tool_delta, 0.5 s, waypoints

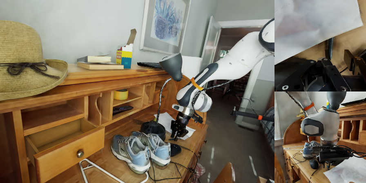R 284 473 724, -24 96 -10, 35 -1 -94, 32. Camera 669, 3 27 96, 99 -11 0

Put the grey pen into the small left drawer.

R499491510501500502500
